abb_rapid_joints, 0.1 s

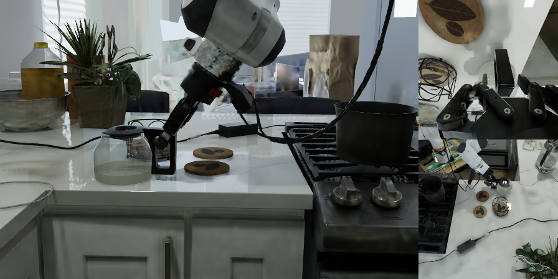R joints -4 17 8 -111 40 150 -72, 707 95 79, 39 39 -83, -69 72 1, 60. Camera -112 653 295, 75 -62 -21, -64 -77 1
MoveAbsJ [-3.7,17.3,8.1,-110.9,40.4,149.6,-71.8], vmax, fine, tool0;
g_MoveTo 59.5;

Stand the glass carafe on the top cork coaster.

MoveAbsJ [-4.1,17.3,8.7,-110.9,42.9,150.4,-74.2], vmax, fine, tool0;
g_MoveTo 60.1;
